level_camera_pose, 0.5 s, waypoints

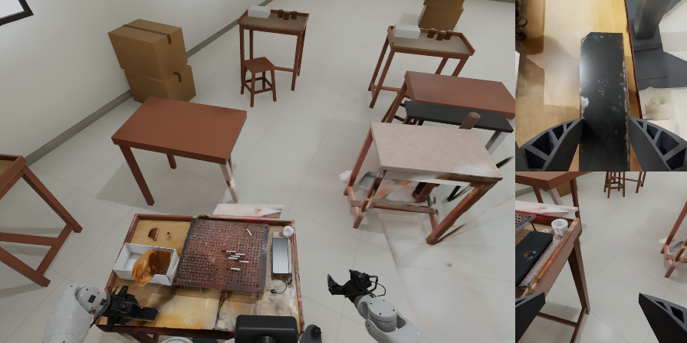R 343 1047 409, -20 58 79, 97 3 22, 89. L -468 1158 305, 36 93 9, -12 14 -98, 49. Camera 1205, 1 74 68, 100 -2 0
R586762352480558579597503522089 L383789326536593509488514402049

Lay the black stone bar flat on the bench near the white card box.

L379790327536593509487514402005
